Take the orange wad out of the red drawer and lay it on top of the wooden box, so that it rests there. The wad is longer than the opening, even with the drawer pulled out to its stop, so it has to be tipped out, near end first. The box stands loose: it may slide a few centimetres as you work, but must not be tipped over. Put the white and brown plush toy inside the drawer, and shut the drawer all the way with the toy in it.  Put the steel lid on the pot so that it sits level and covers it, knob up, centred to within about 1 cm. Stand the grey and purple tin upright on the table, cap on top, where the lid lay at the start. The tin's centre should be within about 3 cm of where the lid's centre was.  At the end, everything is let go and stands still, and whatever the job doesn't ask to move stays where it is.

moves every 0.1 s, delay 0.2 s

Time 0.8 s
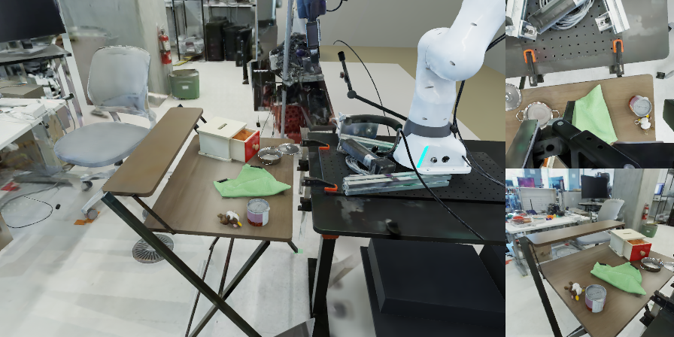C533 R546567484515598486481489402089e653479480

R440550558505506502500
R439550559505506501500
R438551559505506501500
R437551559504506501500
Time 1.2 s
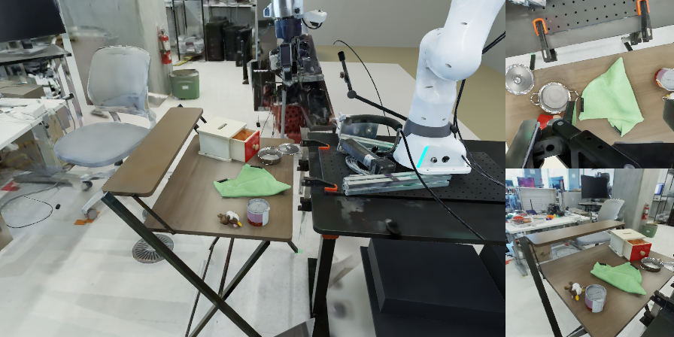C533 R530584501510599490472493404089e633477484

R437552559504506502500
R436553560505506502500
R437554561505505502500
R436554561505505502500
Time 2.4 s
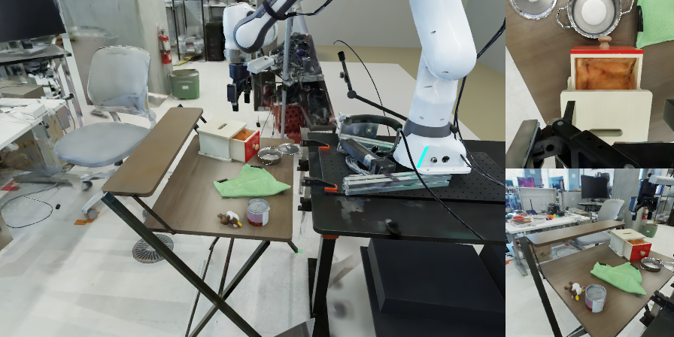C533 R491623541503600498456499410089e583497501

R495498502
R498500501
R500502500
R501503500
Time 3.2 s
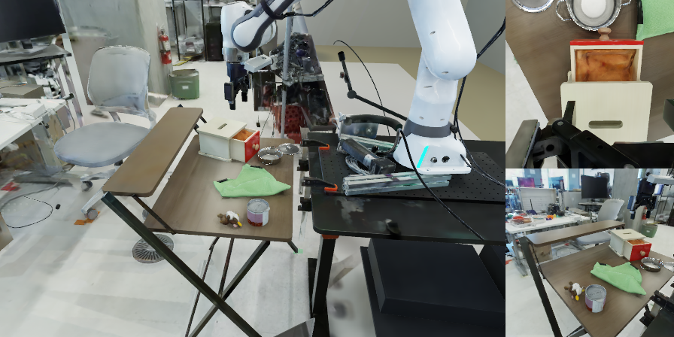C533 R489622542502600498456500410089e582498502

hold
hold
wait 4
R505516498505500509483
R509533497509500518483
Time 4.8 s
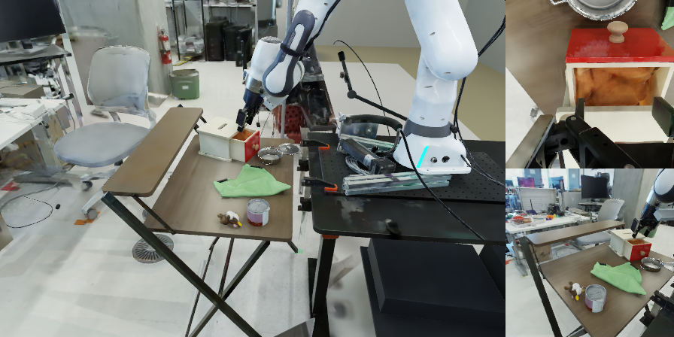C533 R493644542472595515455501411071e579501501

R477511506500500504500
R472504508500500504500
R472501509500500504500
R479501505
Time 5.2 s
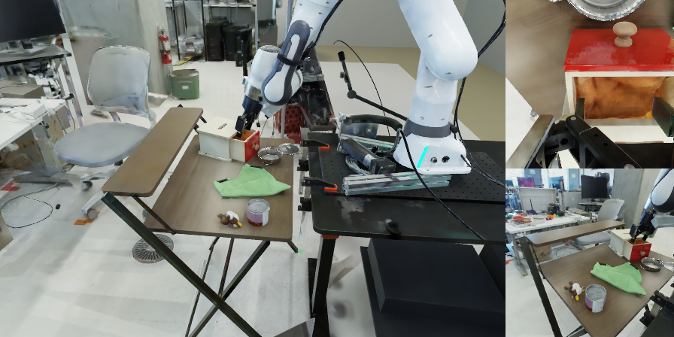C533 R491649543471594516455501411071e575505502

R485501502
R490501499
R494501498
R495501497
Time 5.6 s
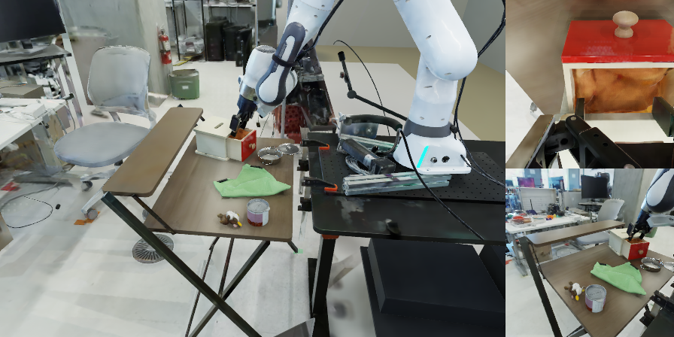C533 R486649546470594517455501411072e573508503

R496501498
R497500498
R498500499
hold
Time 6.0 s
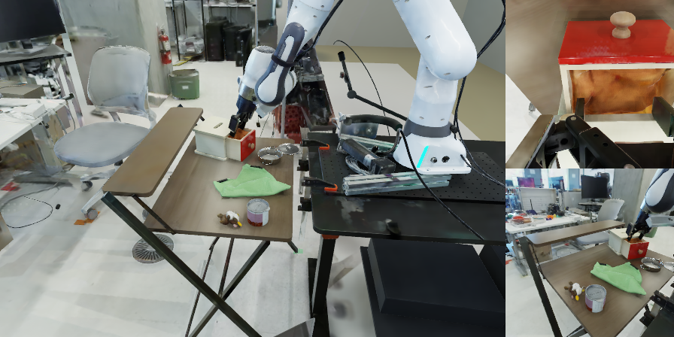C533 R485649545469594516455500411072e573508504

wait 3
R507506496
R514512492500500500500
R513520493
R512525495
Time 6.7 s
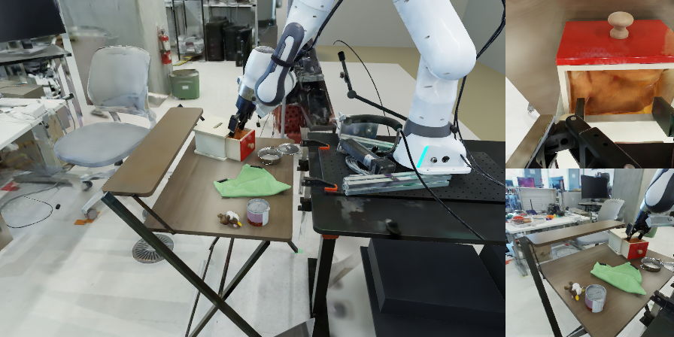C533 R485650545469594515455500411072e573509504

R508519497500501500495
R506512499500501500495
R504504500
R502500500
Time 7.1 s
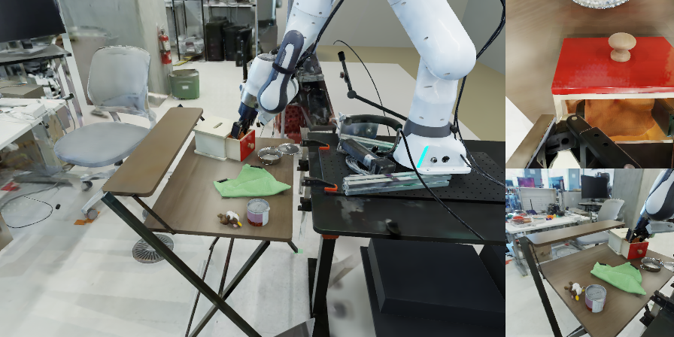C533 R487656543469594515455500411068e571511505

R501498500
R502498500
R502499500
R502499499
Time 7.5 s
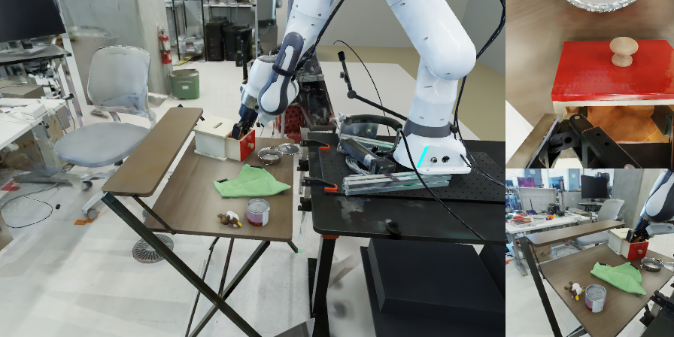C533 R487657543469594515455500411066e570512505

R502499499
R502499499
R502499499
R502499499
R502499499
R502499499
R502499499
R502499499
R502499499
R501498499
R501498499
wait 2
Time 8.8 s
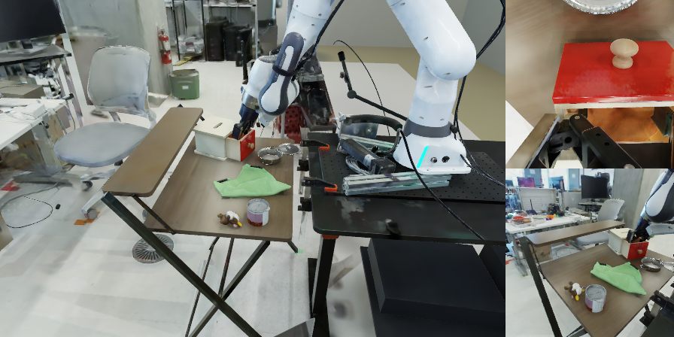C533 R488657543469594516454499411066e570512505

hold
hold
hold
hold
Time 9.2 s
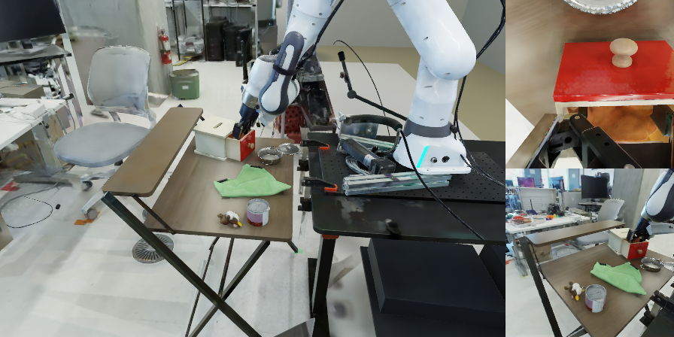C533 R488656543469594516454499411066e571512505

R499501500500500500460
R499501500500500500460
R500501500500500500460
R500501501500500500460
R500501501500500500460
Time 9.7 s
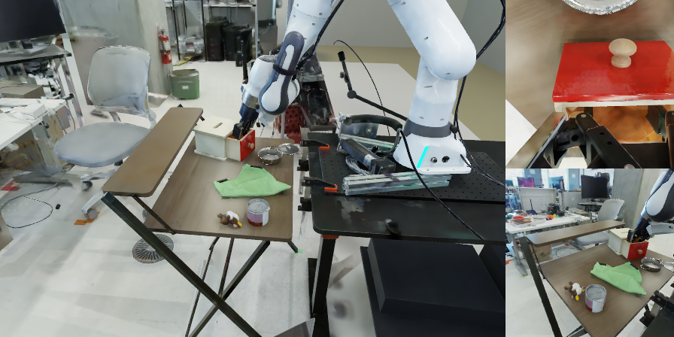C533 R488656543469594516454499411056e571512505

R500501501500500500460
R500501501500500500460
R500501501500500500460
R500501501500500500460
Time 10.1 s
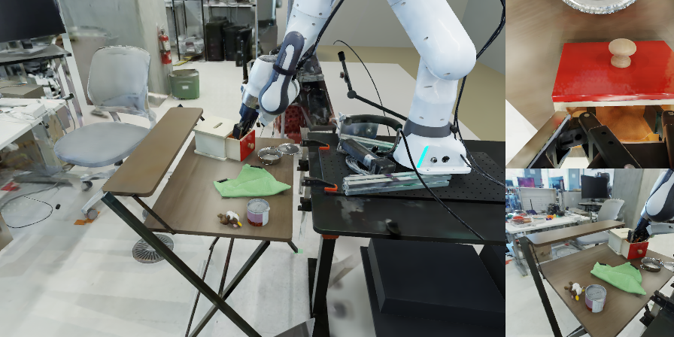C533 R488656543469594516454499411052e571512505

R500501501500500500460
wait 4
R509500496
R518499492
R523496489500500498490
R526492486499500497490
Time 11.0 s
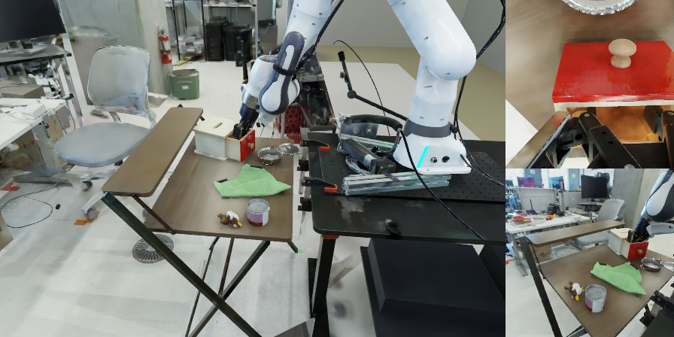C533 R488656543468594516454499411052e571511505

R519491488496500492490
R512491492494500488490
R505491495492500484490
R499491498491500482490
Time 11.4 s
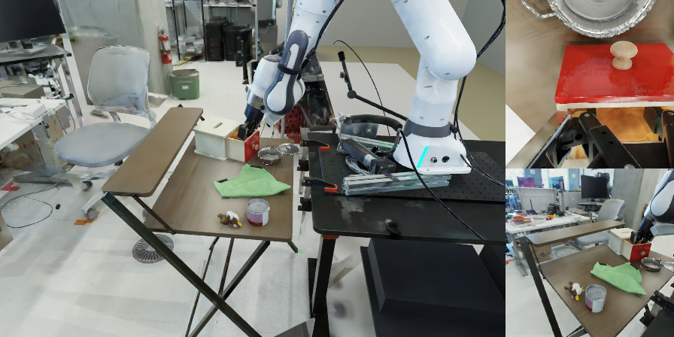C533 R493656540471595514454500411052e572509504

R497493500490500480490
R496495502489499478490
R496497503488499476490
R494499504488499476490
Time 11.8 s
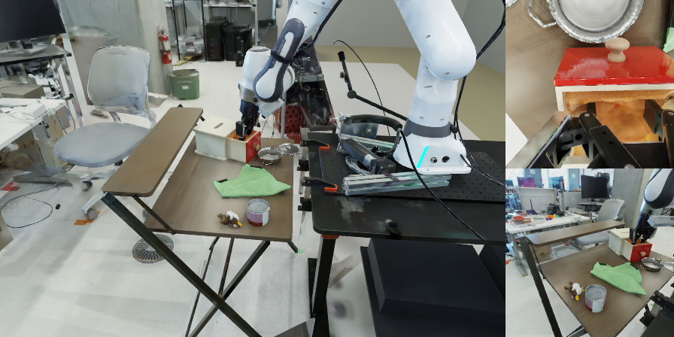C533 R494654539485599507454499411052e574507504

R492502505488499476490
R491504505488498476490
R491503505488498476490
R490502505487498476490
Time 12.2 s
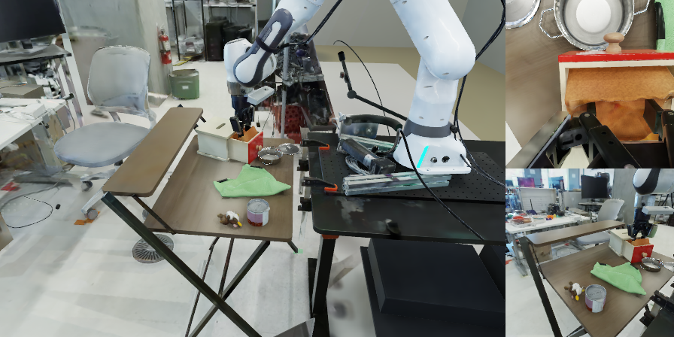C533 R494650539510599494453500412052e571511506

R489500506488498478490
R488499506488498480490
R491500505490498484490
R493500503492498487490
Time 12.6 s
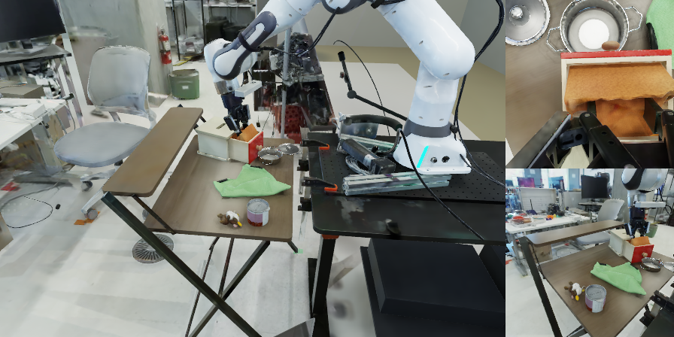C533 R493648540532593483453500412052e565523509

R494501502495499491490
R495502501497499495490
R495502501498499497490
R496502501
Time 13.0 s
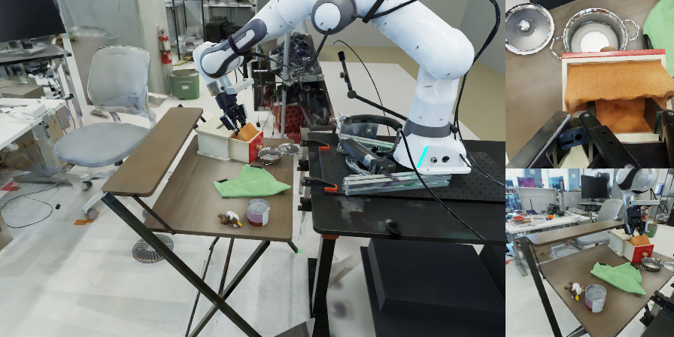C533 R493648540543587477453500412052e561536512

R496502501499499499519
R496502500499499499519
R496502500499499500519
R496502501499499500513
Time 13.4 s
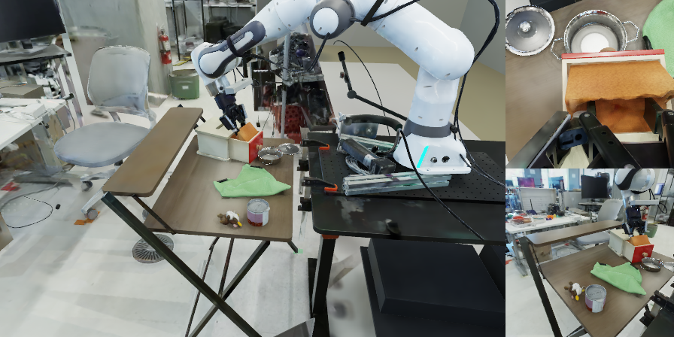C533 R492648540545586477454500411055e561539513

R497498502
R499495503
R500494502
R501495501
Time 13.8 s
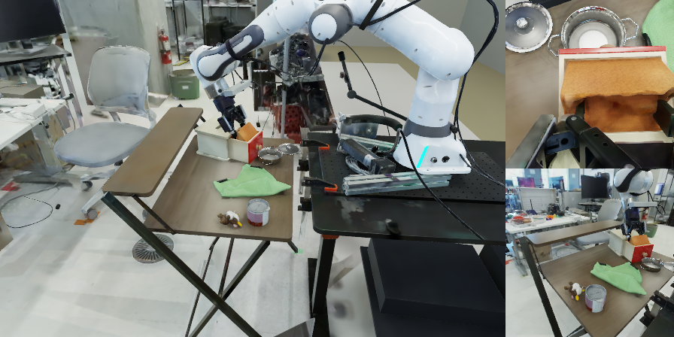C533 R491650540545586476454499411071e560542513

R502497500
R502498499
R502499499
R502499499
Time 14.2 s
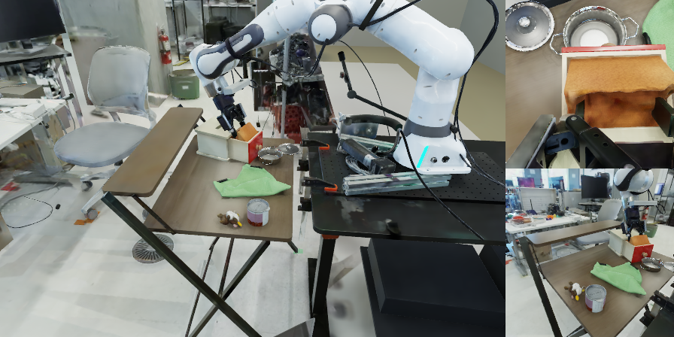C533 R491649541545586476454499411071e560542513

R502499499
R502499499
R502499499
R502499499
R502499499
R502499499
R502499500
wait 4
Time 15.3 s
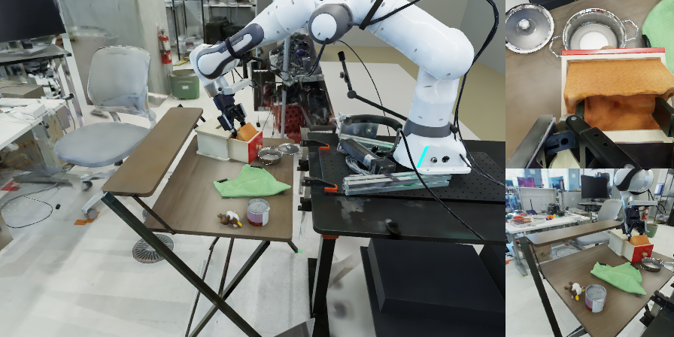C533 R492648541545586476454499411071e560542513

hold
hold
hold
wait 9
R506494497502501503500
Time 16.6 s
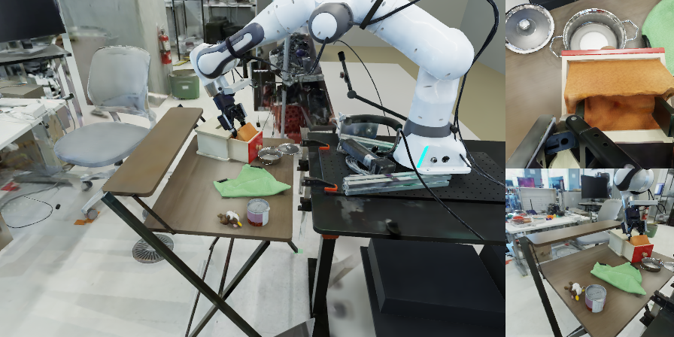C533 R491648541545586476454499411071e560541513

R512487494503501505500
R517485491506501511500
R519483489508501515500
R520486488511500519500
R521489488512500521500
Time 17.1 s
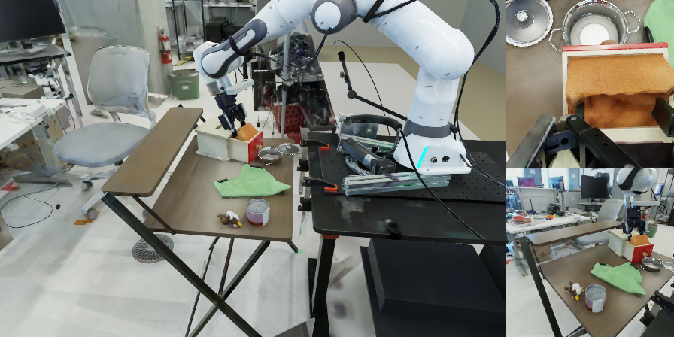C533 R491648541537590479454499411071e563533512

R521492490513500523500
R520494493514500524500
R518496495514501524500
R516496497515501524500
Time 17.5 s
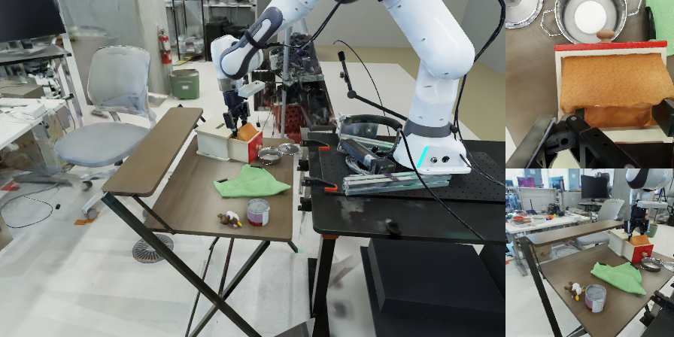C533 R491648540515598490454498411071e570514508

R512496498515501524500
R509497499515501525500
R502501502514501524500
R495505505512501522500
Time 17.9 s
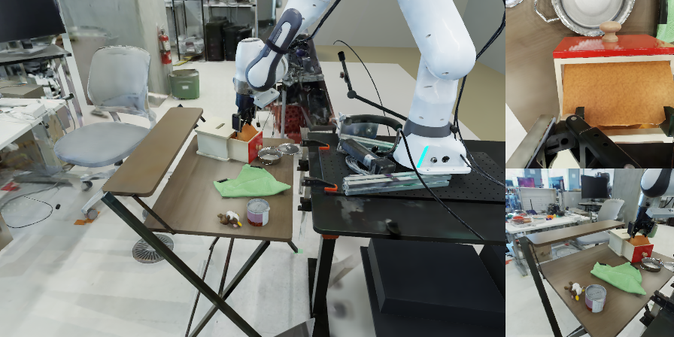C533 R492648540491600503454499411071e576505504

R491508507509501516500
R488511509507502512500
R491513507504502507500
R495515504503502504500
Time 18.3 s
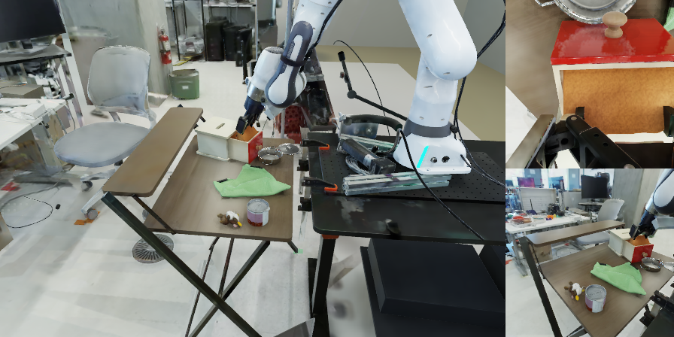C533 R492649540466593516455499411071e575505502

R497512503
R497509503
R498507502
R498507502
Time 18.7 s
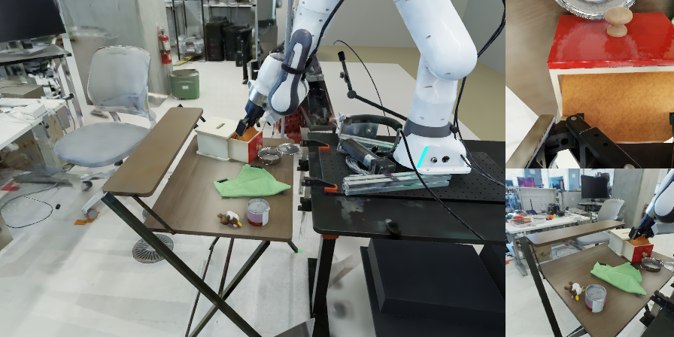C533 R491651541462590519455499411071e573508503

R498507502
R498507502
R498506502
R497505502
